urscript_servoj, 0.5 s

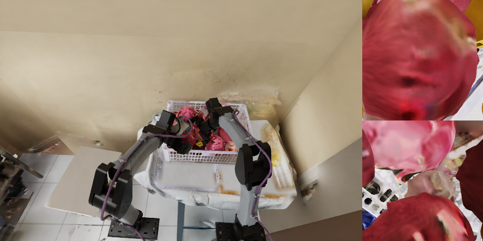R joints 17 117 103 -60 -36 62, 403 -7 154, 4 62 -78, -63 -59 -50, 93. L joints -19 90 70 -38 20 17, 352 48 165, 36 -48 -80, -69 -71 12, 93. Camera -93 40 885, 62 2 -78, 5 -100 2
servoj([0.2936, 2.0472, 1.7981, -1.0445, -0.6222, 1.0792]) # right
rq_move(0) # right
servoj([-0.3379, 1.5737, 1.2268, -0.6671, 0.3414, 0.2968]) # left
rq_move(0) # left

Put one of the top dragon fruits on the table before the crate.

servoj([0.3129, 2.0245, 1.7798, -1.0533, -0.6267, 1.0878]) # right
servoj([-0.3439, 1.6062, 1.2377, -0.6541, 0.3453, 0.2941]) # left
rq_move(2) # left
